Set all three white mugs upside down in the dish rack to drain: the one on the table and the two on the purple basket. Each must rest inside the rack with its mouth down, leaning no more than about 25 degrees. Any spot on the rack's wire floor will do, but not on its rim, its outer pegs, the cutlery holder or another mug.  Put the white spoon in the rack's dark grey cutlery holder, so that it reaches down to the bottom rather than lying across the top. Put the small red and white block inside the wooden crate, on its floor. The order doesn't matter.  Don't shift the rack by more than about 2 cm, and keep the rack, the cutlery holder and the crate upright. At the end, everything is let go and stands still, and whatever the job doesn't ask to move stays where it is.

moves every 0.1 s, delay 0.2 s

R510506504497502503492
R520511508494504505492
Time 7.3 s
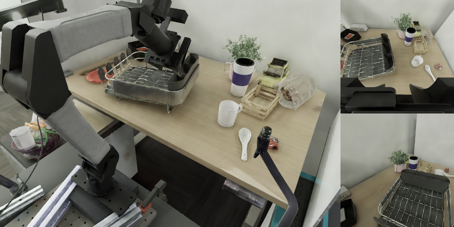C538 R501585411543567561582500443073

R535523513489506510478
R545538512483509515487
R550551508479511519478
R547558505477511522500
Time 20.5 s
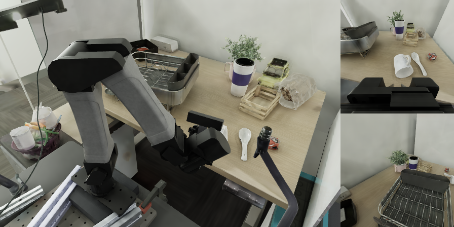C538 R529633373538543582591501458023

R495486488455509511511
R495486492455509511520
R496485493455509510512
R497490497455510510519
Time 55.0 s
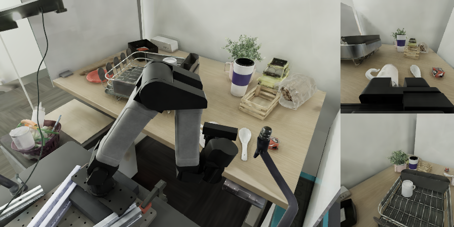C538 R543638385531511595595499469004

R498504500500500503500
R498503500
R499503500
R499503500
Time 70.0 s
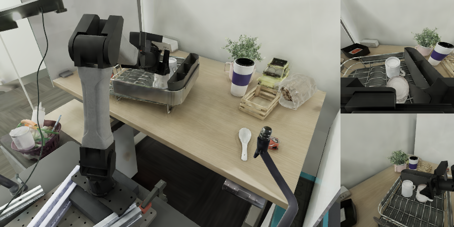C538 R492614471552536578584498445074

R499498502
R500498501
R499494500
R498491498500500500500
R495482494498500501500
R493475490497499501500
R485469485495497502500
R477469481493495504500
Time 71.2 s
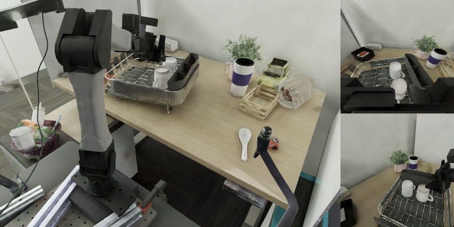C538 R485597466548537580586499449074

R418527448482475513491
R418534444480475513494
R418534445480475513487
R419531445481475512495
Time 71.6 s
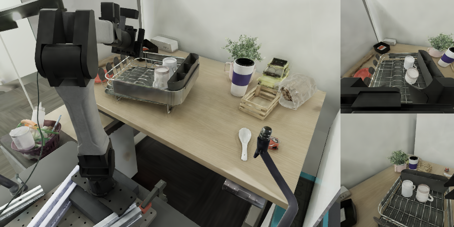C538 R463591456526545586595504469061

R420529444482475512486
R421528443482475512500
R422527443482474512487
R422526443482474512500
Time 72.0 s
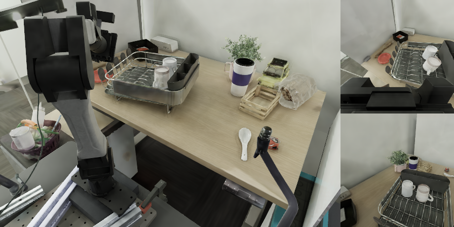C538 R437592442498555584599512494044

R423527443482473512492
R424527442482473512500
R424527443482472511500
R424527444482472511500
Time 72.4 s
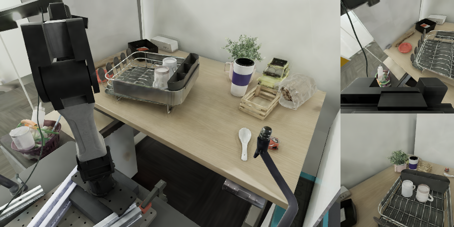C538 R411593428469560573595524521032

R423531448482471510500
R422537453482471508500
R422542460485470507500
R421539466489469507500
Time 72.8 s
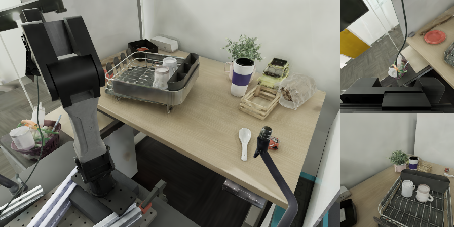C538 R388598412443564552582538544031

R426540476495467506500
R429542483500465504500
R442550493507464499500
R454559498512464495500
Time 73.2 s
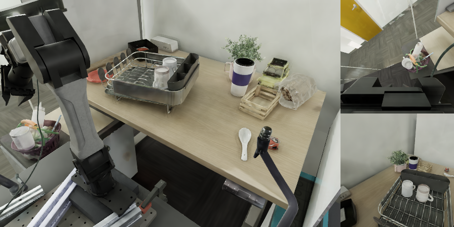C538 R366612401431569522565546560031

R471563507517465490500
R484566515520466486500
R496563520521469484500
R506562521520472481500
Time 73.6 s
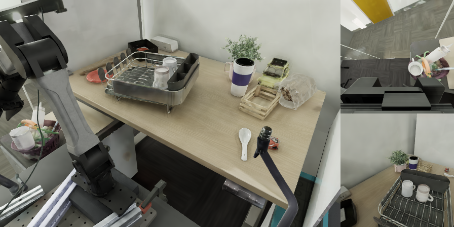C538 R352629400432573505545536582031

R511555516514480482500
R510549511509486484500
R510536505505491487500
R509527500502495490500
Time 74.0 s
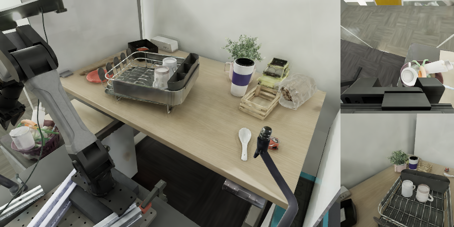C538 R350642407439579503526516595031

R509521498501497492500
R508519497500498494500
R509520496499498494500
R509520496499499494500
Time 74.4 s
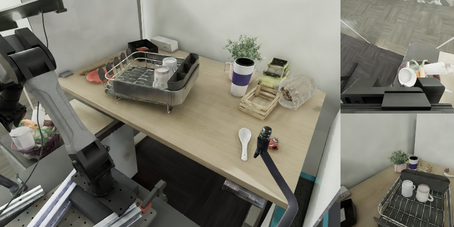C538 R350645409443582503521511597031

R508519496498499494500
R507514496498500496500
R504507497
hold
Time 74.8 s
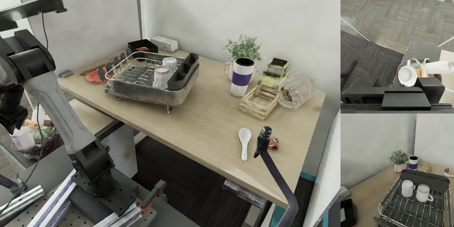C538 R351649408446584502521511597031

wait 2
R494505503
R489511505501501500500
R489510506
R486511506
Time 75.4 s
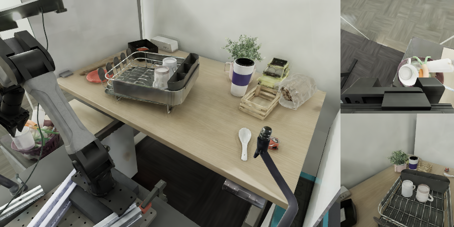C538 R352651408447585501521512597031

R485508507
R483507509502501503500
R485509508501502503500
R488510506501502502500
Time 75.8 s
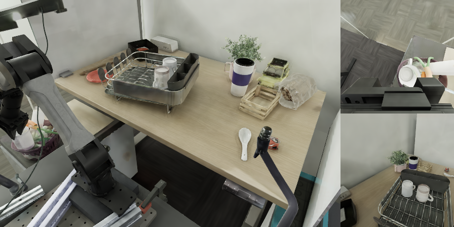C538 R350654408449586501520511597031

R489512505
R488510505
R489512504
R490512504
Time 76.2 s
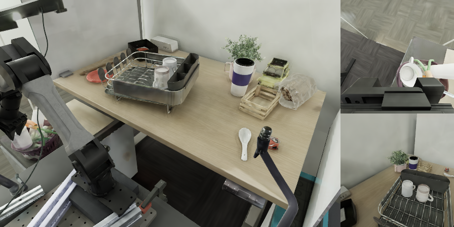C538 R348656409449586501520510597031

R489505506501502503500
R488497508502502504500
R487494509502502505500
R487494509502502505500
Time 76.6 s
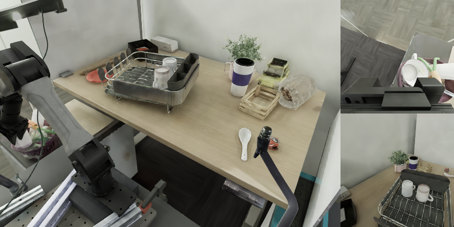C538 R348661408451587500520512597031

R489495508502502505500
R490496507502502504500
R494499505501501503469
R496500503500501501469
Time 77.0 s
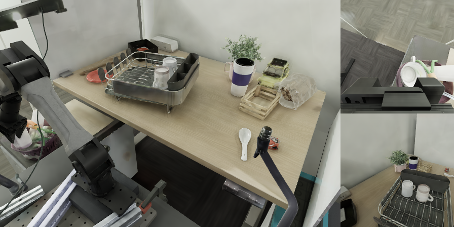C538 R346660409449586501521511597031

R499500501500500501482
hold
hold
R503501499
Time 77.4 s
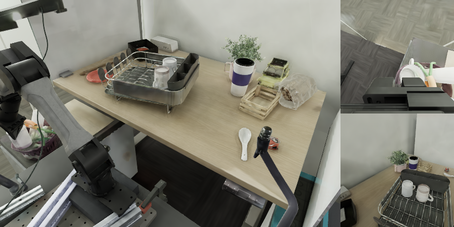C538 R344659410447585503521510597000

R503501499
R503501499
R503501499
R503501499
R503501498
R502501498
R502501498
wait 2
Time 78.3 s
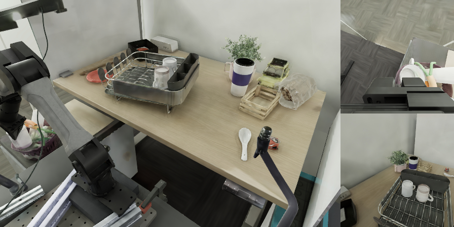C538 R345660410447585503521510597000

hold
R500498501
R499498500
R501492500
R503487499500500499500
R507479498498497498514
R511471496496494497507
R511463498494489497518
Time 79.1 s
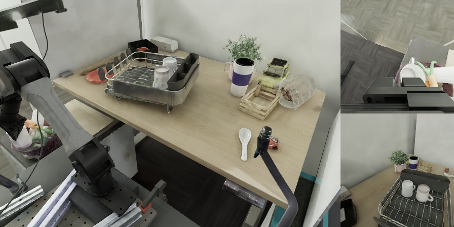C538 R345660410448585502521511597000

R507456502492484499507
R497456512495486503523
R493465516497489505511
R498484505496492502508
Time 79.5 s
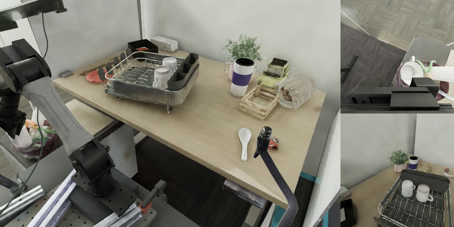C538 R347653411451587496514513598022

R503499495494494499500
R506509488492495496500
R506511488492496496500
R504508491494497498500
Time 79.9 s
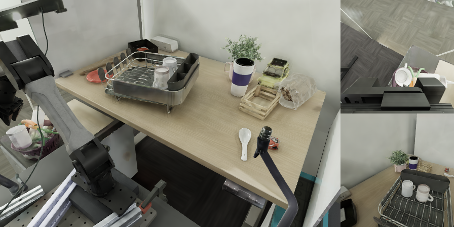C538 R344644417446584495508511599032

R502504493495498499500
R501501495496498500500
R500501497
hold
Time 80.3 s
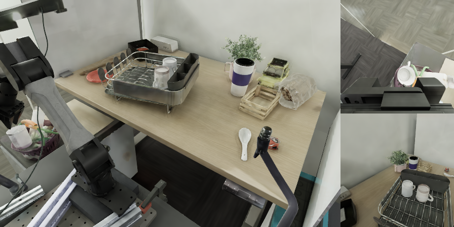C538 R345646415449585490506515599032

hold
hold
R500500502
R500500502
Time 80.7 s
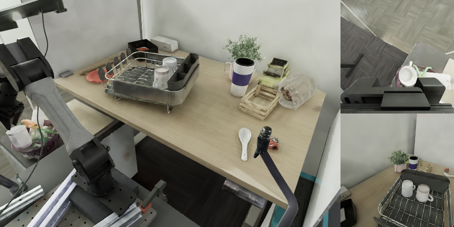C538 R346647414449585488505517598032

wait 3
R496502502
R493505502
R489509503500500502500
R487512501
R485514501499499503500
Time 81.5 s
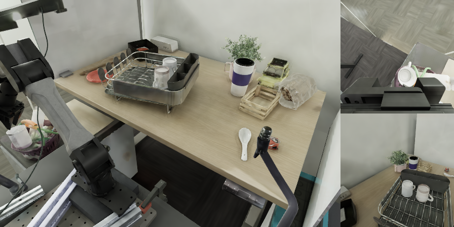C538 R345648415448585488505517598032

R483514502500499504500
R485513501501500504500
R486511501502500504500
R486507502503500505500
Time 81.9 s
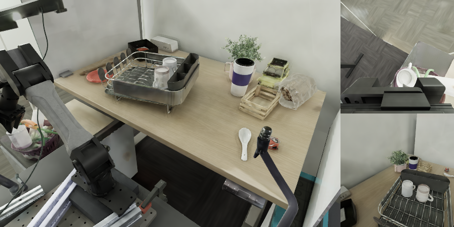C538 R343653415449585486505519598032

R487506500502500504500
R489508498502500503500
R491511496
R491509496
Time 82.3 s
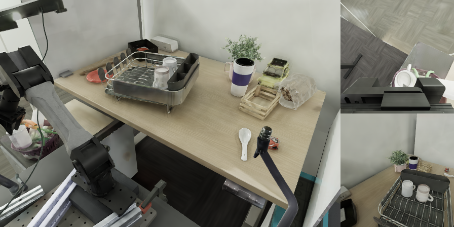C538 R342655416448584487504518598032

R493510494
R495512493499500501500
R496511493
R496510493
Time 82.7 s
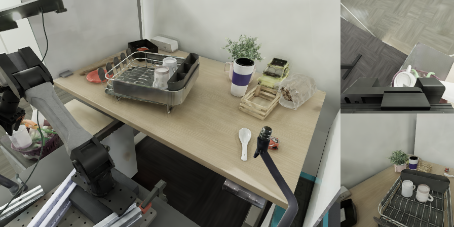C538 R341657416447584487504517598032

R495507494
R495505494
R495504494500501501469
R495504494500501501469
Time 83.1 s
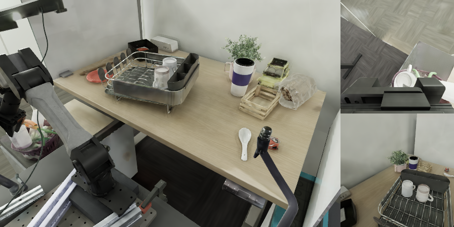C538 R341658416448584487504518598032

R496504495500501501482
R498502499
R502502502
R504502503
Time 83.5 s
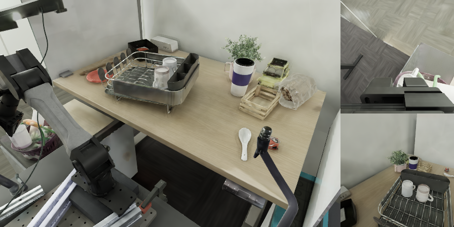C538 R339659414446583486503519598003

R504502503
R504501502
R504501501
R504501501
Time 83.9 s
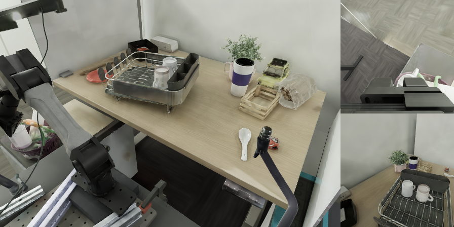C538 R339659414445582486503519598003

R504500501
R504500500
R503500500
R503500500
R503500500
R503500500
R503500500
R503500500
R503500500
R503500500
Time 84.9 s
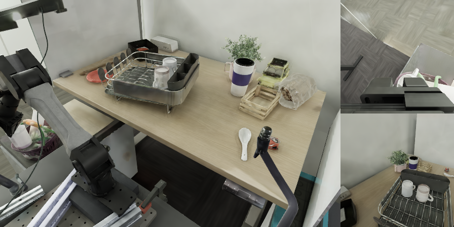C538 R339659414445582486503519598003

R503500499
R502500498
R502500499
R501491499498500499498
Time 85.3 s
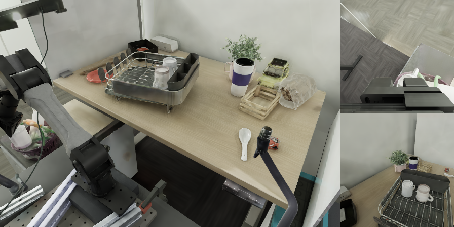C538 R339659414446583487504518598002

R500482499497501500498
R495464497494505504498
R488448497491509510498
R484429491485515519498
R480413487481520527498
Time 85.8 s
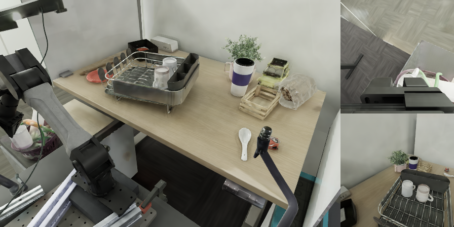C538 R341658412449585485507521598002

R486402480479521532498
R487397478479521536498
R498396477481519535498
R507395478483518534498
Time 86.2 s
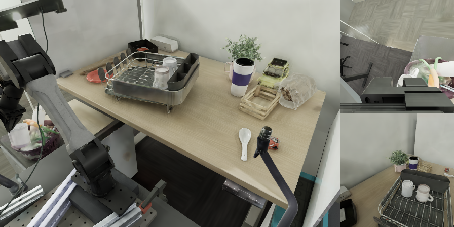C538 R348644406441579484528538588002

R518396482487516532498
R527398485491515530498
R535402490497514528498
R542408492501513526498
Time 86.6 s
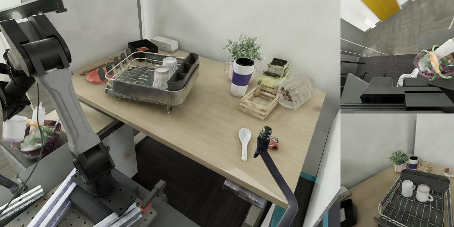C538 R360622397426566490541557571002

R549418496506511524498
R555427498510510522498
R562443500513510518498
R568455500515511514498
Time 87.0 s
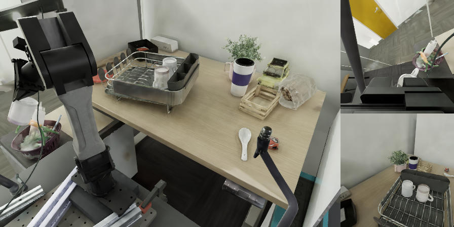C538 R379601397416554510547562563002

R570471502517511510498
R570481505519511506498
R569492507520512502498
R568497510520512500498
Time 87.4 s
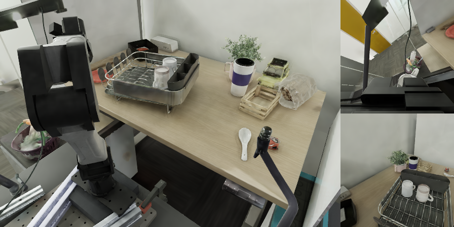C538 R405591401419544539559557557002

R569500510522513498498
R569500511523513496498
R570499510525512494498
R571496511527512491498
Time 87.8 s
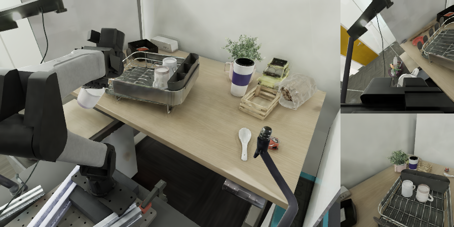C538 R433597405437542566577548543002

R574494511529512488498
R578492512531512484498
R582490509529512480498
R586489506527513477498
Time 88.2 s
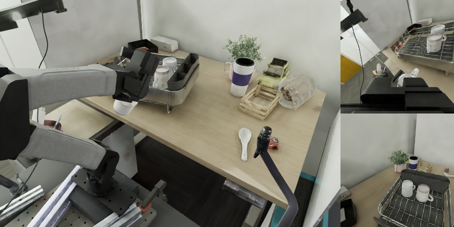C538 R460605405462538584589540521002

R588486502525512474498
R590485500523512472498
R591482497520512470498
R593480495518512468498
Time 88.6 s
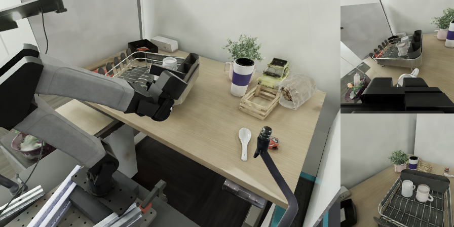C538 R489612403492531595596529498002

R590479493516511468498
R587480491515510469498
R570484493512507475498
R558485494509505480498
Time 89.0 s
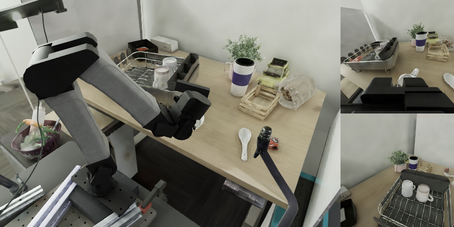C538 R515619397517525595596517478002

R540475500508500481498
R528469504507497482498
R517469506506496484499
R513470507505495485499
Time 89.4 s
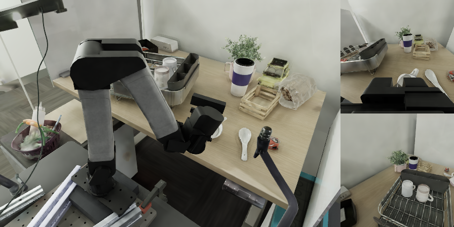C538 R529625393529521594594513468002

R512472507505495486499
R511472507505495487499
R510474507505495488499
R505480506504494490499
